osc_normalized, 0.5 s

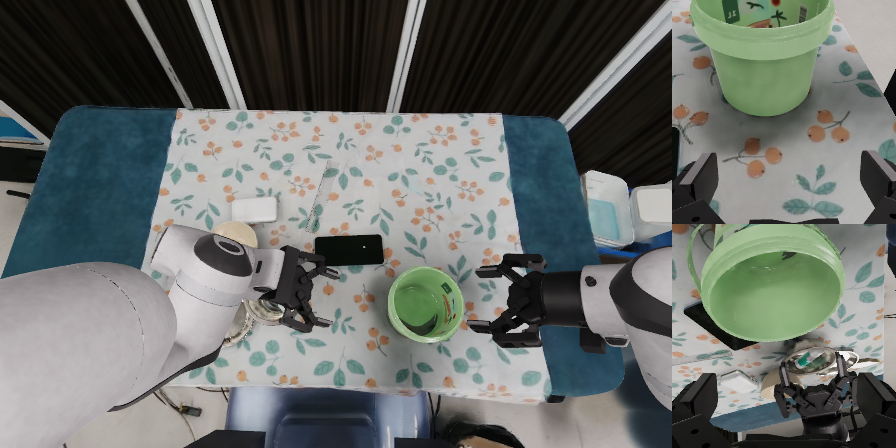R 362 -233 234, 10 68 -72, -94 30 15, 85. L 373 6 106, -12 -81 -57, -99 12 4, 85. Camera 251 -2 828, 36 1 -93, 4 -100 1

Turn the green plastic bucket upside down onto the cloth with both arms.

[-0.021, -0.232, -0.236, 0.174, -0.091, 0.059, -1.00, 0.007, -0.158, -0.067, -0.104, 0.003, -0.010, -1.00]
